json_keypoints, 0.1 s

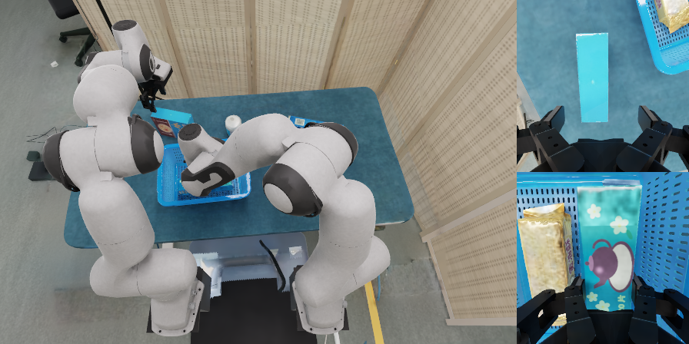R 371 159 83, -2 0 -100, -99 -11 2, 46. L 651 343 233, 0 1 -100, -96 26 0, 85. Camera -120 -35 1100, 47 -1 -89, -1 -100 0
{"right": {"points": [373.6, 158.7, 203.1, 403.5, 162.3, 82.4, 338.4, 155.3, 83.8]}, "left": {"points": [650.2, 342.1, 352.7, 600.0, 356.5, 232.7, 701.3, 328.9, 232.8]}}

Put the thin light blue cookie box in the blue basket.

{"right": {"points": [380.5, 168.3, 162.2, 402.3, 170.2, 42.1, 358.0, 165.9, 42.2]}, "left": {"points": [650.2, 342.0, 352.7, 599.8, 356.4, 232.7, 701.1, 328.8, 232.7]}}
